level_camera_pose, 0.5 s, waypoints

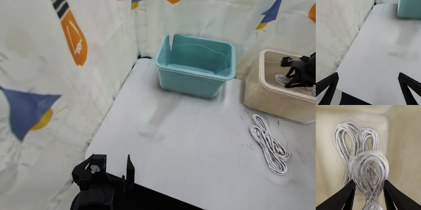R 540 452 375, -4 98 19, 32 -17 93, 43. L -139 437 71, -7 53 85, 99 12 1, 99. Base. Camera 557, 0 86 50, 100 0 0
R635613344496598519532483593043 L465609268493553585599512501099 B500500500

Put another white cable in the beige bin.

R635620344496598519532483593000
